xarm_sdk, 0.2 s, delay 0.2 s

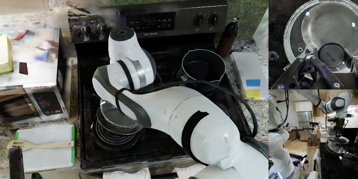R 521 172 211, 0 -1 -100, -18 98 -1, 52. Camera -20 233 1068, 55 -10 -83, -16 -99 1
arm.set_servo_cartesian([521.3, 172.3, 210.7, -179.2, -0.1, -169.9])
arm.set_gripper_position(505)

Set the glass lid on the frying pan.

arm.set_servo_cartesian([502.8, 207.0, 173.7, -179.6, 0.1, -170.1])
arm.set_gripper_position(125)
